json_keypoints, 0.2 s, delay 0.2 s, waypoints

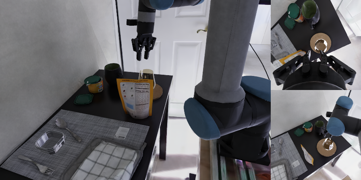R 419 -267 207, 9 14 -99, -49 -85 -16, 38. Camera 173 506 536, 30 -79 -54, -94 -32 -6
{"arm": {"points": [408.7, -283.1, 325.3, 433.3, -241.7, 211.6, 404.6, -291.4, 202.1]}}

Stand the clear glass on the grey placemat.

{"arm": {"points": [409.9, -277.3, 291.4, 434.1, -235.9, 177.6, 405.3, -285.7, 168.3]}}
